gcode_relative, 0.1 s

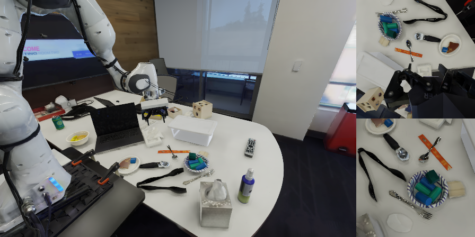R 517 -106 245, 4 -4 -100, -68 73 -6, 88. Camera -64 -622 671, 75 47 -46, 51 -86 -4

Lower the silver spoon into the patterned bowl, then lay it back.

G91 G1 X8.4 Y-8.6 Z-23.1 A0.3 B0.6 C1.8 S87.6
